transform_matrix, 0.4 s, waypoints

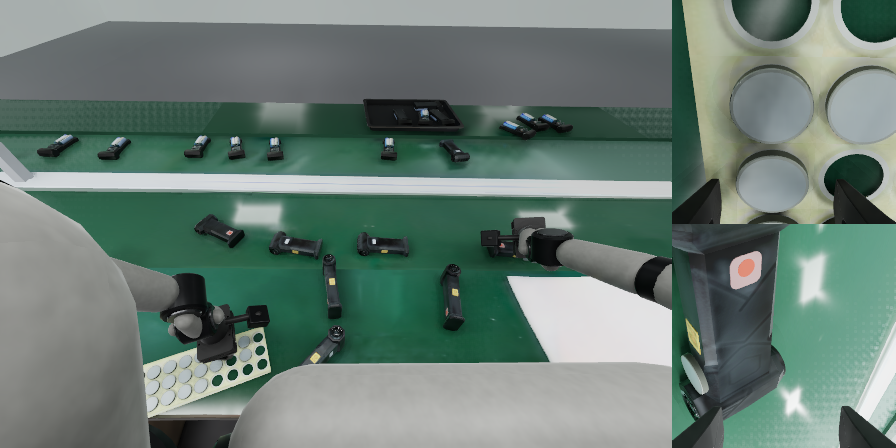R 556 -470 83, 56 -42 -71, 78 0 62, 44. L 294 300 15, 0 0 -100, -94 -33 0, 43. Base. Camera 67 62 649, 69 -1 -72, -1 -100 1
right matrix: 0.261 0.783 0.565 0.556 0.907 0.001 -0.421 -0.470 -0.330 0.622 -0.710 0.083; gripper: 0.044
left matrix: 0.332 -0.943 -0.002 0.294 -0.943 -0.332 0.003 0.300 -0.004 0.000 -1.000 0.015; gripper: 0.043
base: 0.000 0.000 0.000

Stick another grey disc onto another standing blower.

right matrix: 0.259 0.778 0.573 0.555 0.910 0.003 -0.416 -0.471 -0.325 0.628 -0.707 0.083
left matrix: 0.327 -0.945 0.005 0.298 -0.945 -0.327 -0.003 0.296 0.004 -0.004 -1.000 0.019
